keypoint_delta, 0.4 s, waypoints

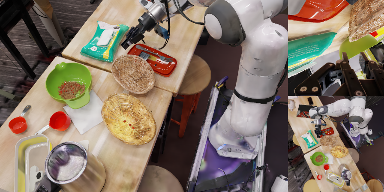R -89 753 719, -71 46 -53, 31 -48 -82, 26. Camera 848, 0 86 52, 100 1 0

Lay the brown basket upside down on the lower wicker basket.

R502539479499498501494501508
